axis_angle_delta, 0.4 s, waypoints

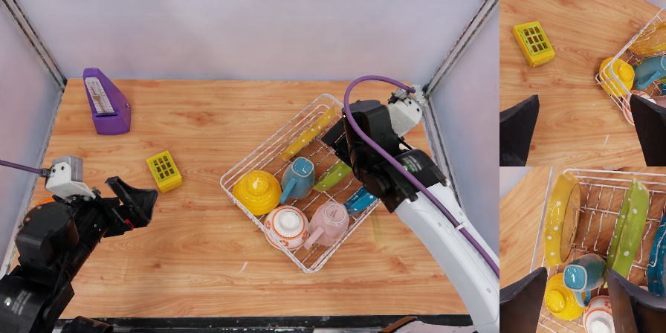R 381 -199 268, 78 -18 -60, -48 -79 -38, 62. L 253 222 262, 90 -23 -37, -2 -87 48, 91. Camera -14 13 891, 47 -2 -88, 0 -100 2

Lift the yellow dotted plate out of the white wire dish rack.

right position: 5.8 2.7 -0.5; rotation: -0.10 0.42 -0.90 10.7
